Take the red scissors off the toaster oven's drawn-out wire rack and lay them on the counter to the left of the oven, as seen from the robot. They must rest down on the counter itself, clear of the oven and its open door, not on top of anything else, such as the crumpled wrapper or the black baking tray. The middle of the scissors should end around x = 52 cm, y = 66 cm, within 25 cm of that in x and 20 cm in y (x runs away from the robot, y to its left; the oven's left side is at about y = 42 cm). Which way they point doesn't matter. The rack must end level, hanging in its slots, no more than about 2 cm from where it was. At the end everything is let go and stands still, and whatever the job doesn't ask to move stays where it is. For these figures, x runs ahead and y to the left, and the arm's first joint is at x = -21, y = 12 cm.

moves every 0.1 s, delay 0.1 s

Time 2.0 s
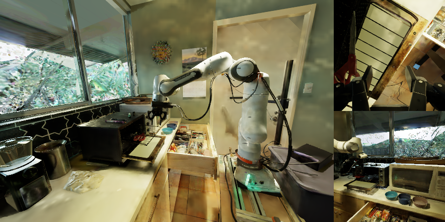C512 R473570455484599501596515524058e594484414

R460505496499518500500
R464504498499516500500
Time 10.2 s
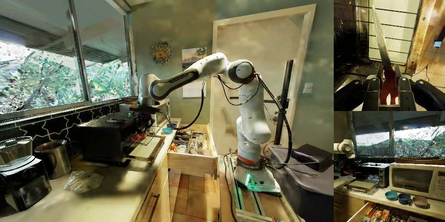C512 R456571420483599499598516487022e584487412

R487502461503503500490
R488503469503503500490
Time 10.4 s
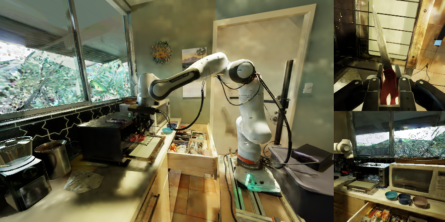C512 R455570417483599500598516487022e584487411

R486503467503503500490
R485503466503503500490
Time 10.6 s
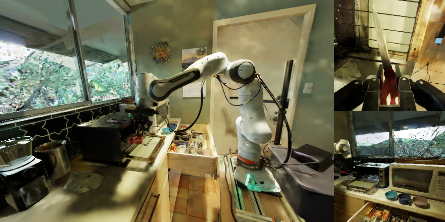C512 R453570409483599500598517487022e583487410

R484503460503503500490
R486503468503503499490
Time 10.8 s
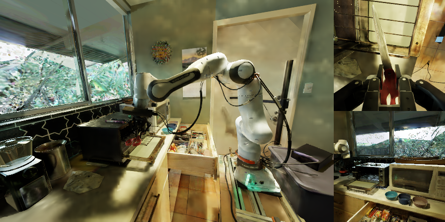C512 R452570404483599500598517487022e582488409

R485504466503503499490
R484504465503503500490
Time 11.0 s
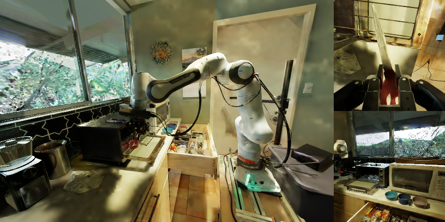C512 R451571398484599500598516487022e580489409

R482505459502503500490
R485505467502503500490
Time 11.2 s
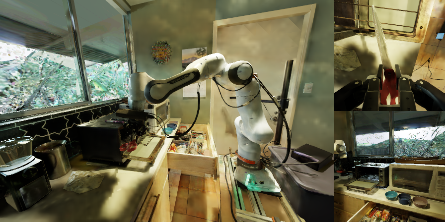C512 R449571395484599500598516487022e578489408

R483509467502503500490
R481513467503503500490
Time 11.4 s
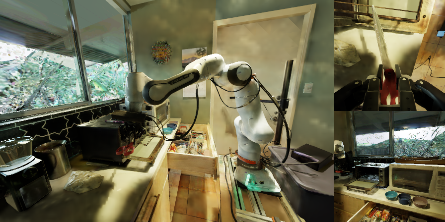C512 R448571388484599500598516487022e576490407

R479517463503503501490
R482515469503503501490
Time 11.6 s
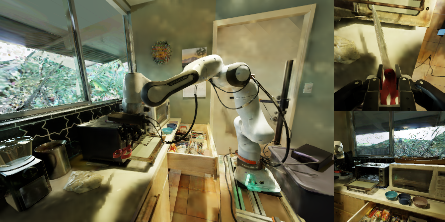C512 R446573383484599500598516487022e573492406

R480521470502503501490
R478526472502503501490
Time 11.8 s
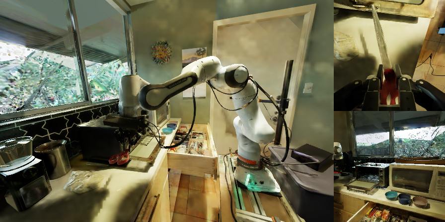C512 R444575378485599500598515487022e570494405

R475531471502503501490
R478526476502503502490
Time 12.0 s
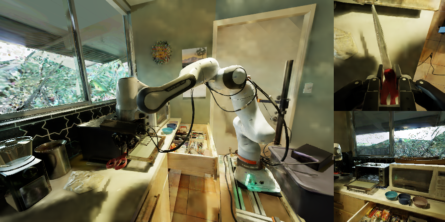C512 R443578375485599500598515487022e568495404

R476529476502502502490
R474532476502502503490
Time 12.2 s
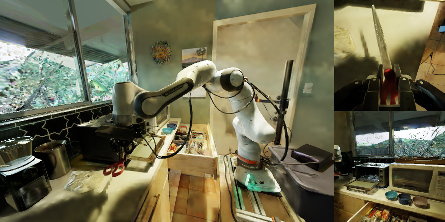C512 R441583371487599501598513487022e563498403

R472536474501502504490
R475530478501503504490
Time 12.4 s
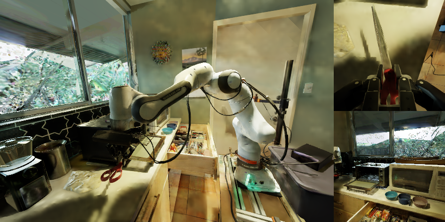C512 R439586369487599501598513487022e561500402

R476533480501503504490
R476536481502503504490
